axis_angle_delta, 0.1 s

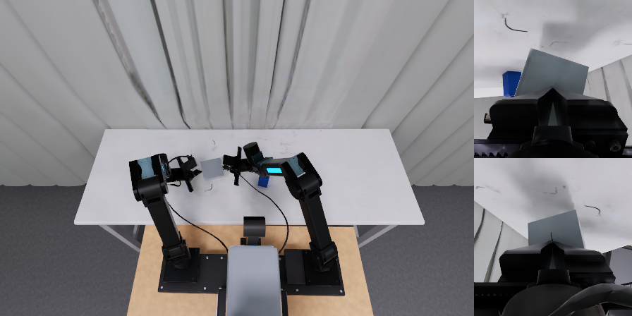R 404 115 104, 21 80 -56, -97 8 -25, 0. L 376 229 104, 42 -72 -55, 90 43 13, 0. Camera -185 43 1132, 53 1 -85, 2 -100 0

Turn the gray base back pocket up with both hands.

right position: -1.3 1.4 1.0; rotation: -0.09 -0.79 0.61 34.7
left position: -0.1 -1.2 0.9; rotation: 0.31 -0.76 -0.56 32.1
